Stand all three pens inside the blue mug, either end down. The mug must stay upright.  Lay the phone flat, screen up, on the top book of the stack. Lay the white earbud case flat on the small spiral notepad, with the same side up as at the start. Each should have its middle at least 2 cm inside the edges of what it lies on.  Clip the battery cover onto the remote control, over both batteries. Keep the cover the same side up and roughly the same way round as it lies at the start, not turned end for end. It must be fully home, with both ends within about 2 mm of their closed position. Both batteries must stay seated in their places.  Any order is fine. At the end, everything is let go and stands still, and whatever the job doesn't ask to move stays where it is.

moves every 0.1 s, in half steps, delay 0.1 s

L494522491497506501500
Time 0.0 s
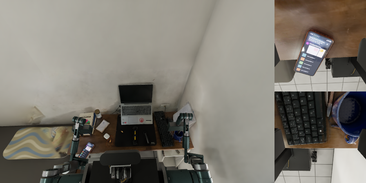C545 R582780386499600501600501504080e594765323 L374779380500600502600500501080e370765316

L490548482492512502500
L485576464486522503500
L479594451483528504500
L481574422481532504500
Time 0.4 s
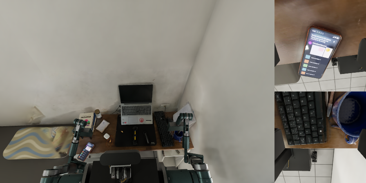C545 R582780386499600501600501504080e594765323 L372790376499600496599501487080e366767310

L487546397480534506500
L494526404485530505500e490520437
L499512412486524503500e499518442
L501526446492512502500
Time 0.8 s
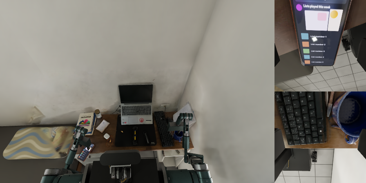C545 R582780386499600501600501504080e594765323 L369799357493598484593501463080e360771297

L502542482
L501526491
L502508494
hold
